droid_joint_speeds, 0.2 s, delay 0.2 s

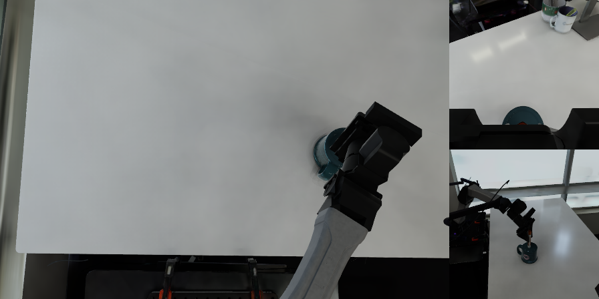R joints -35 120 106 -26 0 0, 464 -320 163, 63 -44 -65, -57 -82 1, 46. Camera 325 -28 915, 17 -1 -98, -3 -100 1

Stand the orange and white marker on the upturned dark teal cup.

[-0.01, -0.39, -0.50, 0.10, -0.01, -0.01, 0.38]
